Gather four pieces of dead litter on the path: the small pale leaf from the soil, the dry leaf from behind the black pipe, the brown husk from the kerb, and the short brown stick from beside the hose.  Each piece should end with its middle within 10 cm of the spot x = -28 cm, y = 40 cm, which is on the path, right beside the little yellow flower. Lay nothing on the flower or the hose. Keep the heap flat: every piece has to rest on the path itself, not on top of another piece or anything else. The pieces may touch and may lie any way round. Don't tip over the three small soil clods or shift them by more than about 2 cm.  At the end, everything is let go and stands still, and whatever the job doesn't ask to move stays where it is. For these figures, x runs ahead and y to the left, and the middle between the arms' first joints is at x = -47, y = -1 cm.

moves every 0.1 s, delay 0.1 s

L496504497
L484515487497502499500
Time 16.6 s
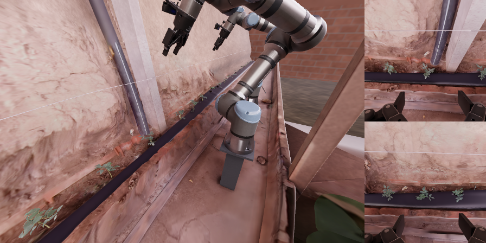C530 R573518591459588523548499588088 L485515430455586523548502588088

L468533471495505497500
L451556452492509495500
L439580433489513493500
L450569443491511494500
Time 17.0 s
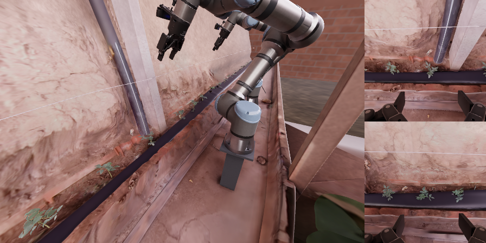C530 R573518591459588523548499588088 L476523423458588521552505585088

L448587431490513492500
L451605421490516490500
L462588435492513492500
L467607426492516491500
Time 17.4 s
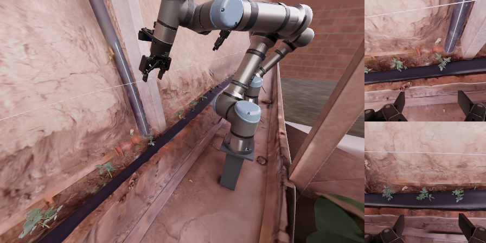C530 R573518591459588523548499588088 L464542408465592518561508579088

L476621421492518490500
L484599437494515492500
L493612434495517490500
L503617436496518490500
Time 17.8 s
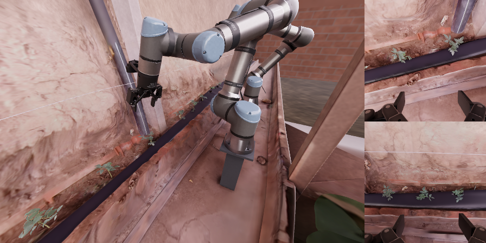C530 R573518591459588523548499588088 L457570389475596515572508569088

L506593450497515492500
L513596452498516492500
L518591458499515492500
L520584463499514493500
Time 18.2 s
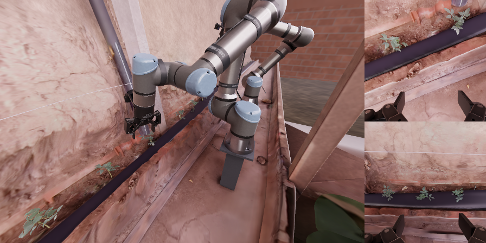C530 R573518591459588523548499588088 L458592378483597516580504559088

L519568472500511494500
L514546482500508496500
L509528490500505498500
L505515495
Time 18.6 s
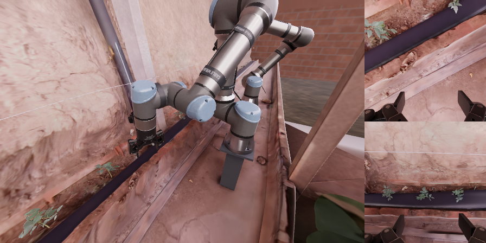C530 R573518591459588523548499588088 L462609370490598516586500551088

L502507497
L501504498
L501502499
hold
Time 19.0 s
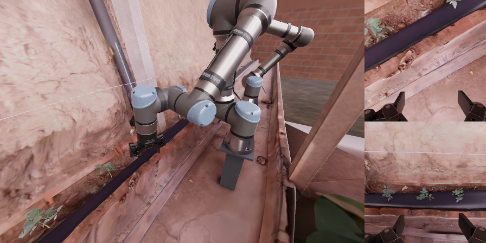C530 R573518591459588523548499588088 L462611369491598517587500549088

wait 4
L493505499500503500500
L477519497499513500500
L456541496497526499500
L436566497496539499500
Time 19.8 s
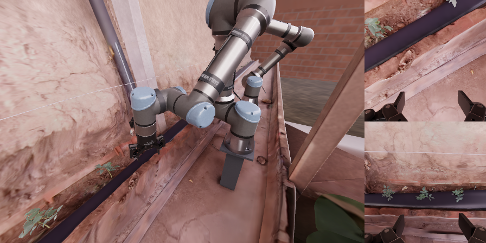C530 R573518591459588523548499588088 L461613369492598517589500546088

L425587502496547499500
L426596508496549499500
L440586511497541499500
L459563510498529500500
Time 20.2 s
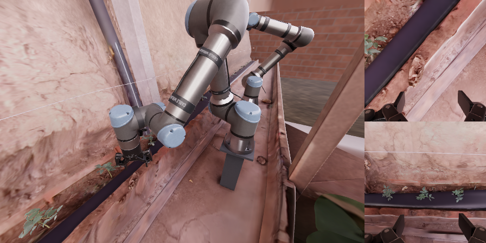C530 R573518591459588523548499588088 L443634369499599515600500508088

L475540507499518500500
L487521504499509500500
L493510502499505500500
L496504501
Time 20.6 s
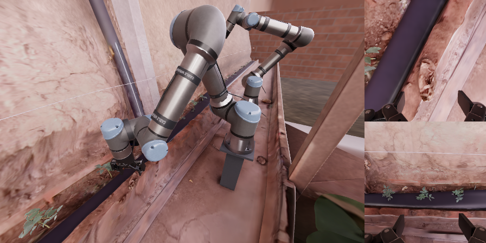C530 R573518591459588523548499588088 L438643371501599514600500494088

L497502501
L498500500
hold
hold
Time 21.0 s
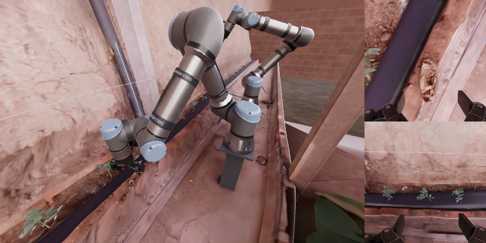C530 R573518591459588523548499588088 L437644371502599514600500492088

hold
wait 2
L501505501499499502466
L501510502498499504466
L501514503497499505467
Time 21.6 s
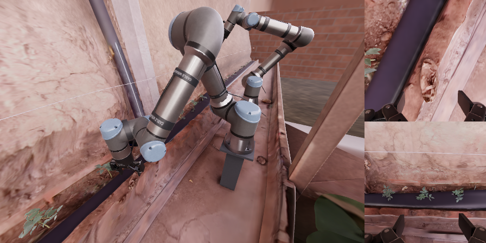C530 R573518591459588523548499588088 L437644371501599513600500492088

L502517504496499506490
L502516505496499505479
L502515505496500505494
L501514504497500504500
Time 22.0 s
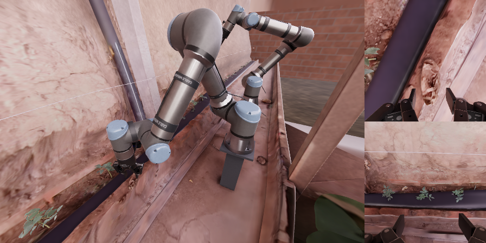C530 R573518591459588523548499588088 L437648372496599510600505493054

L501514504497500504500
L501513504497500504500
L501512503497500504500
L501511503497500503500
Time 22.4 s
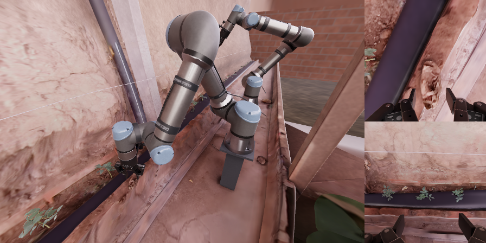C530 R573518591459588523548499588088 L437651373492599507599508493054

L502510503498499503500
L502509503498499502500
L502509503498499502500
L501508502
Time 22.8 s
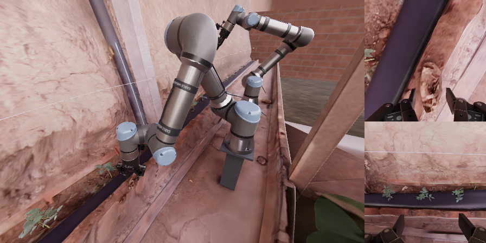C530 R573518591459588523548499588088 L437653373490599505599511493054

L501507502
L501506501
L501506501
L501506501
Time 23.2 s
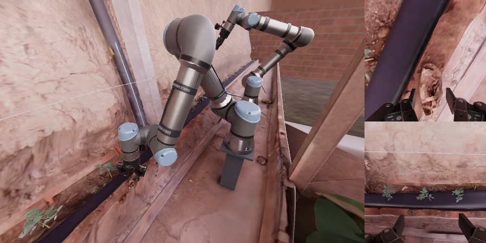C530 R573518591459588523548499588088 L437654373489599504599512494054

L500506501
L500506501
L500506501
L500505501
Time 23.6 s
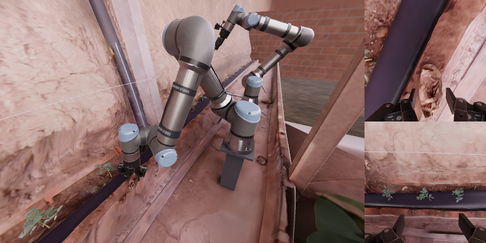C530 R573518591459588523548499588088 L437655373489599504599511494054

L500505501
L500505501
L499505501
L499505500
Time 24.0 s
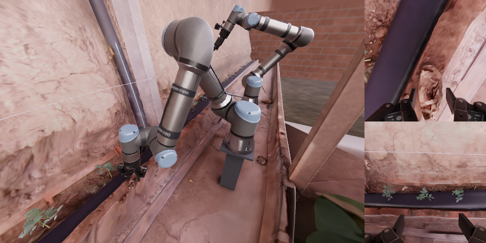C530 R573518591459588523548499588088 L437656374489599504599511494054

L499504500
L500503500
hold
hold
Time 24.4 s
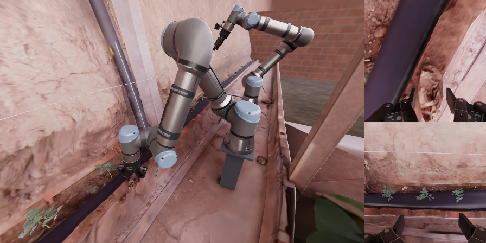C530 R573518591459588523548499588088 L437657374489599504599512494054

hold
L500501500500501500460
L500500500500501500460
L500500500500500500460
hold
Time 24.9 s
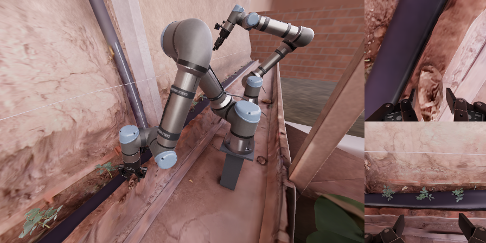C530 R573518591459588523548499588088 L437657374489599504599512493048

L500500500500500500460
L500500500500500500464
L500500500500500500464
L500500500500500500464
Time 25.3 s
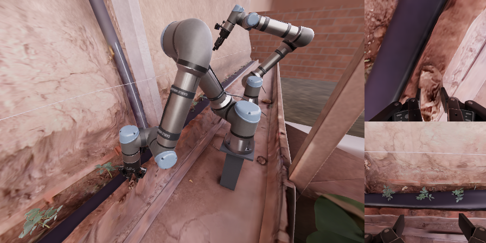C530 R573518591459588523548499588088 L437657374489599504599512493037

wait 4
L502494499
L504488498
L506483497
L507479496
L508478496
L508477496
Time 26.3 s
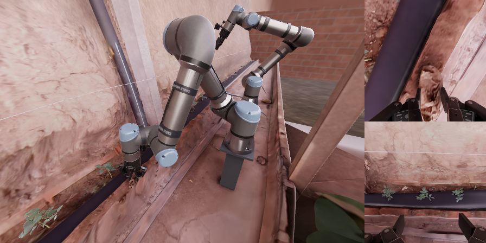C530 R573518591459588523548499588088 L438653373489599504599511493037

L508477496
L508477496
L509476496
L509476496
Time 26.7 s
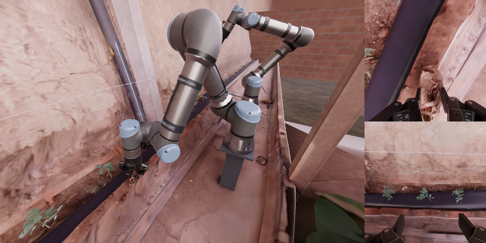C530 R573518591459588523548499588088 L440649372489599504599511493037

L509476496
L509476496
L509476496
L509476496
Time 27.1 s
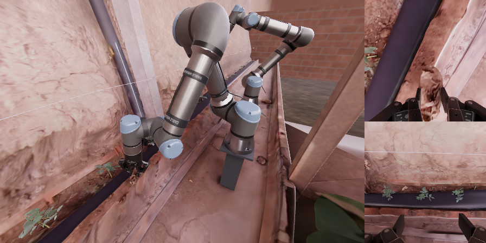C530 R573518591459588523548499588088 L442643371489599504599511493037

L509476495
L508477496
L506482497
L505488498
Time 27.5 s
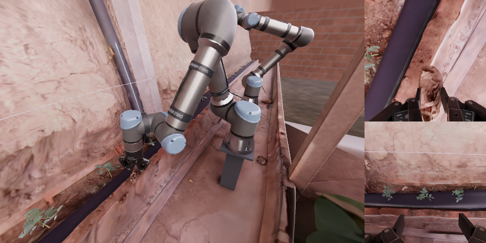C530 R573518591459588523548499588088 L444637370489599504599511493037

L503493499
L502496499
L501498499
hold
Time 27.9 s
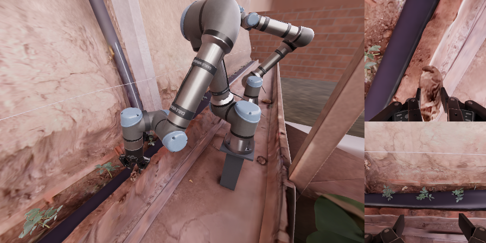C530 R573518591459588523548499588088 L444635370489599504599511493037

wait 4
L504504499
L514516495500503498490
L531533490501506496490
L552553486502509493490
L575571485503513490490
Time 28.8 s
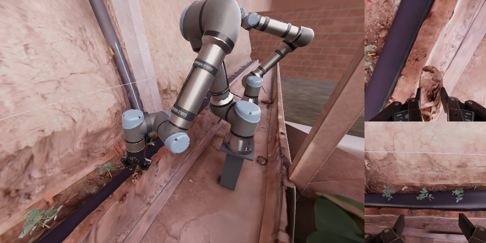C530 R573518591459588523548499588088 L448638368490599505599510491036

L596583488505516487490
L580566493505513489490
L593568500507515489490
L604566509509517489490
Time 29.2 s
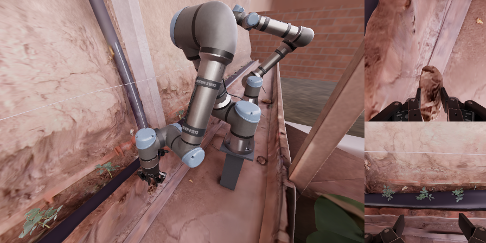C530 R573518591459588523548499588088 L467656365500600508598502480036

L619567520512520488490
L596551520510516491490
L600545530513517491490
L599536539515518492490
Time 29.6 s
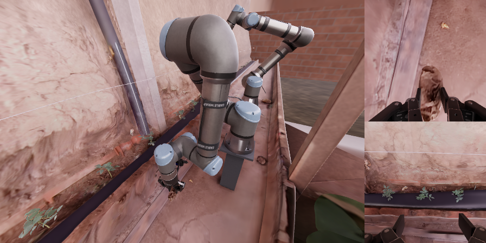C530 R573518591459588523548499588088 L494672368512598516593495465036

L601529547517519493490
L597521553518519495490
L586512553517517496490
L569505548515514498490
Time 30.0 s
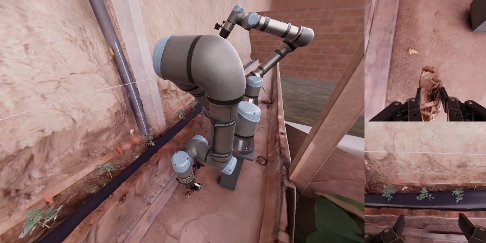C530 R573518591459588523548499588088 L515679377520595526587495452036

L550501537511510499490
L531500525508506499490
L518500515505504500490
L509500508502502500490
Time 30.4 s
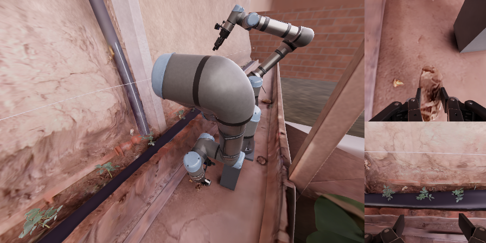C530 R573518591459588523548499588088 L529679386524591533582499443036

L505500504
L503500502
hold
hold
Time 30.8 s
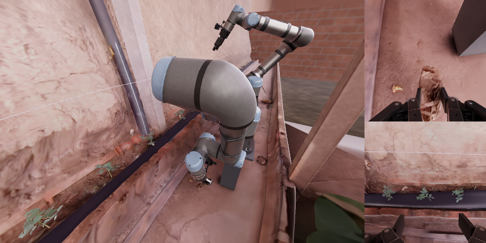C530 R573518591459588523548499588088 L531679387524591534582500442036

hold
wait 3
L500506500
L501512500
L501518499
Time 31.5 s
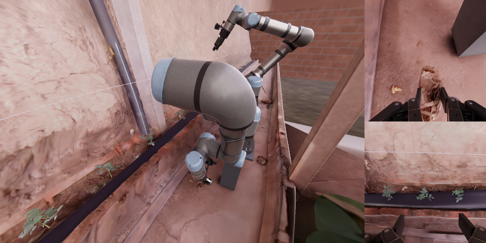C530 R573518591459588523548499588088 L531680388524591534582500442036

L502522498
L502523498
L502523499
L502519499
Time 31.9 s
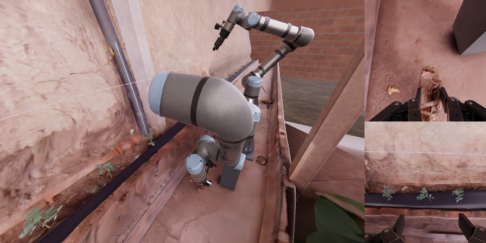C530 R573518591459588523548499588088 L532684388524591534582500442036

L501516499
L500514499
L500510499500500500522
L500507499500500500522
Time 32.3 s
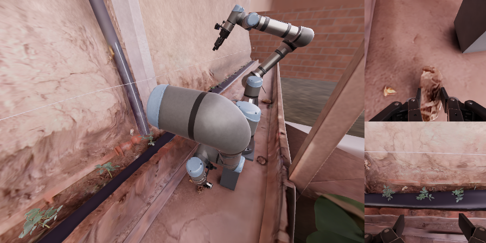C530 R573518591459588523548499588088 L532688388524591534582500442036

L499504499500500500522
L499502499500500500522
L499501499500500500519
hold
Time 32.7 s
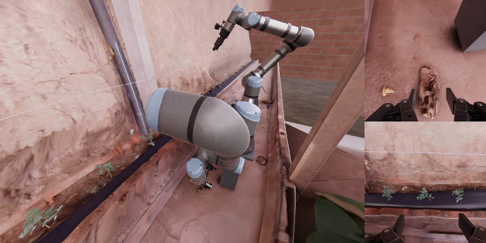C530 R573518591459588523548499588088 L532690388524591534582500442057

hold
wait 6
L500494500
L500488500
L500488500
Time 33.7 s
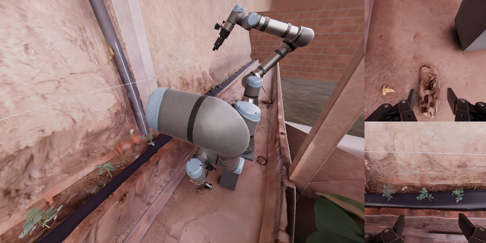C530 R573518591459588523548499588088 L532689387524591534582500442058

L501484501500500500472
L500482500500500500472
L500479500500500500472
L500477500
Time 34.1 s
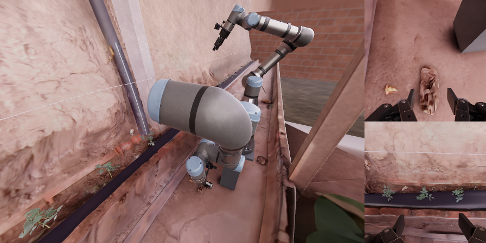C530 R573518591459588523548499588088 L532685387524591534582500442045

L500478500501500500486
L500484500
L501490501
L501494501
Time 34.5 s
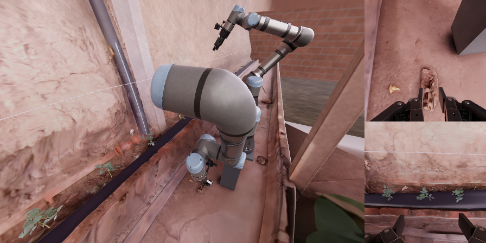C530 R573518591459588523548499588088 L531681387524591534582500442030

L501497501
L501498501
hold
hold
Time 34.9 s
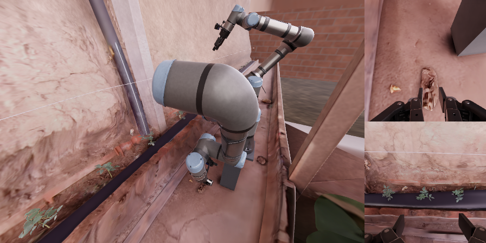C530 R573518591459588523548499588088 L531680387524591535582500442030

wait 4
L499501501499501500500
L496501503499504500500
L493501506498508501500
L488500511497513502500
L483500516496519503500
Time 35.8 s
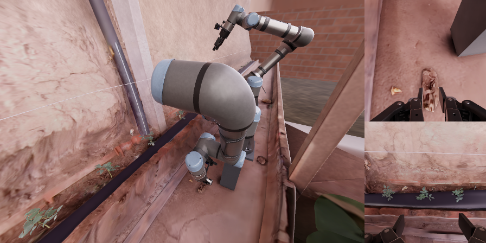C530 R573518591459588523548499588088 L531680388525591534580500440030

L478499522495524505500
L474499529494529506500
L471498538494534508500
L470497546494538509500
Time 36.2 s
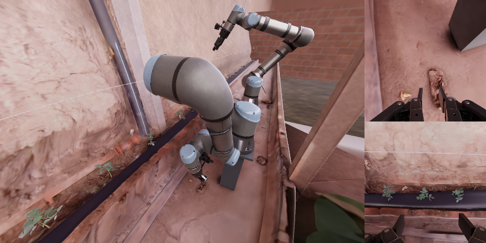C530 R573518591459588523548499588088 L527680393528593525567500426030

L470496555494541510500
L472495564495544511500
L476494573495545512500
L481493580496547513500
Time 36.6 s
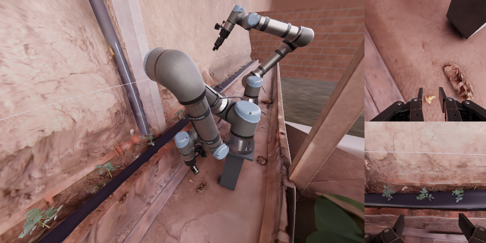C530 R573518591459588523548499588088 L519679408526596510535500406030

L488492587498547513500
L496491591499547513500
L505490593500546513500
L513489593501545512500
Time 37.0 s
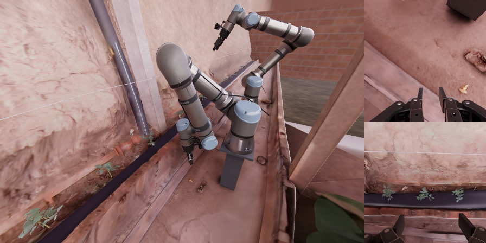C530 R573518591459588523548499588088 L517677426518598501501500400030

L521489591502543512500
L527489586503540511500
L531489579504537510500
L533490569504533508500
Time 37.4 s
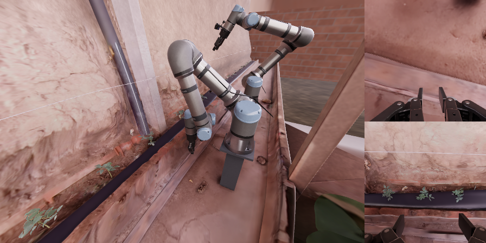C530 R573518591459588523548499588088 L522674447508600497466500406030

L532491559504528507500
L528493547503522505500
L521494534502516504500
L513496522502510503500
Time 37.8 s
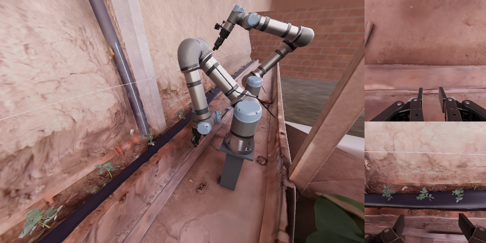C530 R573518591459588523548499588088 L530672463502600499442500418030

L507498513501506502500
L503499507501503501500
L501499504
L500500502
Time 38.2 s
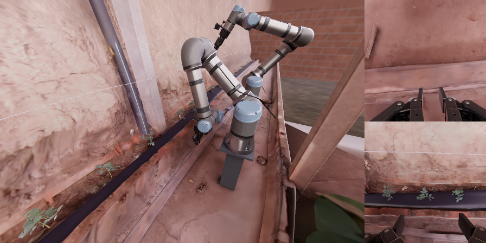C530 R573518591459588523548499588088 L532672465500600500439500421030

hold
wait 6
L505502504499501500500
L518508514499505498500
L538516526497510497500
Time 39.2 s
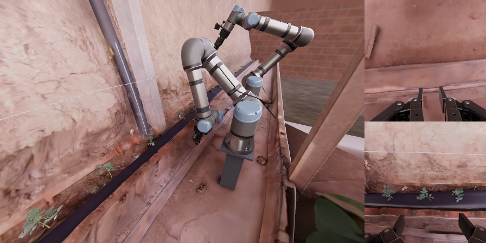C530 R573518591459588523548499588088 L532672466500600500438500422030

L561525538496516495500
L582532544494521494500
L597537544493524493500
L603537538492525494500
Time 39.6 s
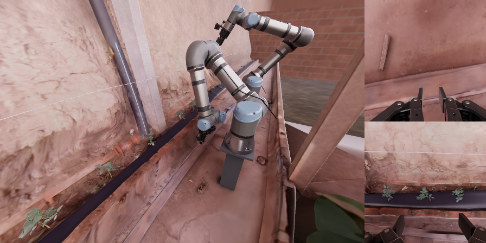C530 R573518591459588523548499588088 L548678476504600496427500431030

L598534529493522495500
L579527519494518496500
L554518511496512497500
L533511505497507498500
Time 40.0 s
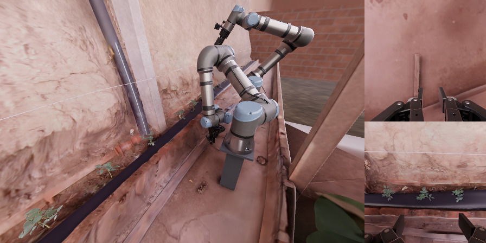C530 R573518591459588523548499588088 L568685482507599490417500444030

L517506502498503499500
L508503500
L504501500
hold
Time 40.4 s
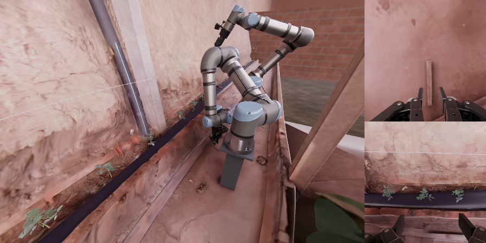C530 R573518591459588523548499588088 L574687483507599488415500448030

hold
hold
hold
hold
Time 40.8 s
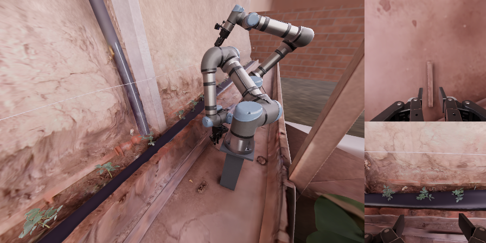C530 R573518591459588523548499588088 L574687483507599488415500448030

hold
L499505499502500501500
L500511498503500502500
L500512498503500502500
L501516496503499502500
L502518496504499502500
L502515496503499502500
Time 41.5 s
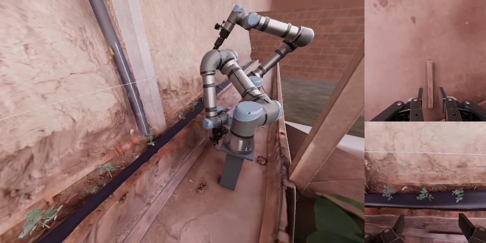C530 R573518591459588523548499588088 L574690483506599490415500447030

L502516496
L502516497
L501514497
L501512499
